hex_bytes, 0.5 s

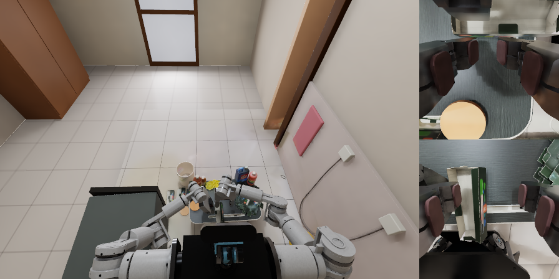R 144 1472 568, 4 100 0, 100 -4 2, 101. L 50 1513 547, 31 95 2, 4 1 -100, 39. Camera 1549, 1 76 65, 100 -2 0

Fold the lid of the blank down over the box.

76290177384E8107B22147D586E81B8067847FA844
